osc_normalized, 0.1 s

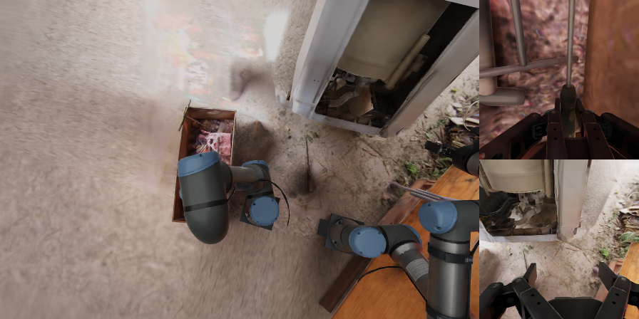R 370 -271 672, 48 -1 -87, 2 -100 2, 87. L -12 443 133, 2 -31 -95, 17 -94 31, 23. Camera 10 325 1456, 16 4 -99, 28 -96 1

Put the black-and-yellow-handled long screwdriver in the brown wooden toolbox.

[0.000, 0.000, 0.000, 0.000, 0.000, 0.000, -0.99, -0.001, 0.001, -0.017, 0.000, 0.000, 0.000, 1.00]
